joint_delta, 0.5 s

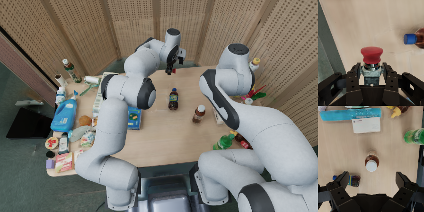R joints 0 -42 0 -154 0 113 45, 333 -251 321, 3 0 -100, -100 0 -3, 85. L joints -19 45 -8 -79 8 124 27, 670 -64 120, 3 2 -100, -98 20 -2, 40. Camera -124 36 1105, 47 -1 -88, -5 -100 -1

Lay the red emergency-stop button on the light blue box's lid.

L509473491471489492510460
